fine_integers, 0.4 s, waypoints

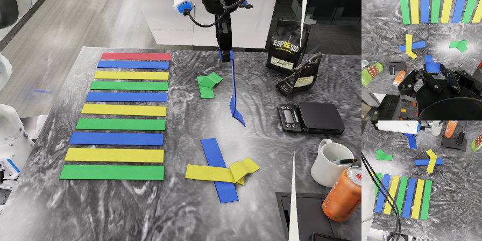R 677 -123 304, 16 -3 -99, 16 99 -1, 49. Camera 472 -766 711, 11 71 -70, 99 -14 1
67742,-12306,30445,2350,29741,-269,4932

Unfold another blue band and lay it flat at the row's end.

65908,-14130,32863,2039,29768,-231,955
